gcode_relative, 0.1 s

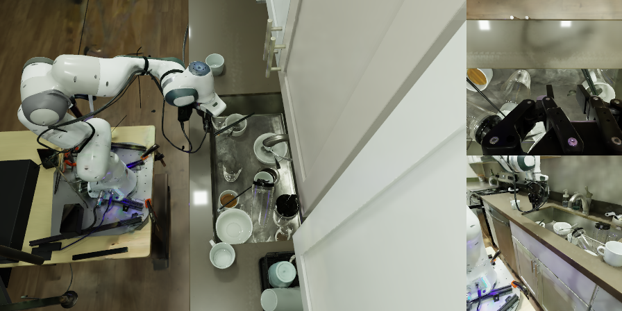R 430 118 109, 2 -3 -100, 1 100 -3, 36. Camera 477 -586 1220, 4 45 -89, 100 -8 0

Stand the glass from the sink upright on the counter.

G91 G1 X8.0 Y-0.2 Z0.4 A0.0 B0.0 C0.0 S35.9
